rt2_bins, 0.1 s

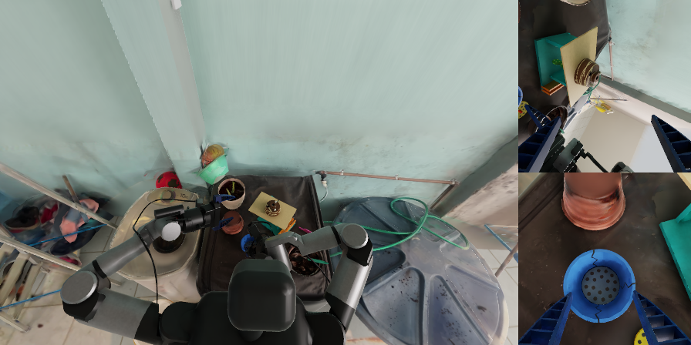R 348 5 88, 47 34 -81, 58 -82 -1, 68. L 430 103 278, 53 -77 -36, 47 -10 88, 101. Camera -51 -15 1063, 67 0 -75, 2 -100 1

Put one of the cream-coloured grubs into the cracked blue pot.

0 139 119 138 128 128 127 94 128 128 128 128 128 128 0
